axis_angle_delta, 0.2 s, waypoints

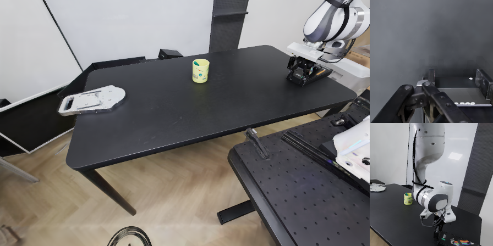R 423 -222 28, 1 -2 -100, 99 16 1, 58. Camera -55 535 457, 65 -21 -73, -32 -95 -2

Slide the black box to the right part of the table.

position: 0.7 -3.2 -0.7; rotation: 0.45 0.21 0.87 2.7; gripper: 5.8
